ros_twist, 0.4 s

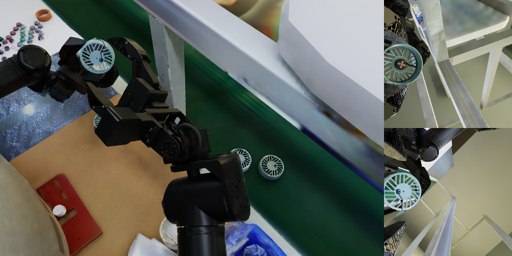R 300 188 312, -3 100 3, 71 0 70, 92. L 314 204 303, 27 -63 73, -35 64 68, 64. Camera 175 -224 708, 35 38 -86, 74 -67 0

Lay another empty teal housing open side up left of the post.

right_twist: {linear: {x: -0.004, y: -0.004, z: 0.003}, angular: {x: 0.00, y: 0.00, z: 0.00}}
right_gripper: {position: 0.092}
left_twist: {linear: {x: 0.002, y: 0.003, z: -0.004}, angular: {x: 0.00, y: 0.00, z: 0.00}}
left_gripper: {position: 0.023}
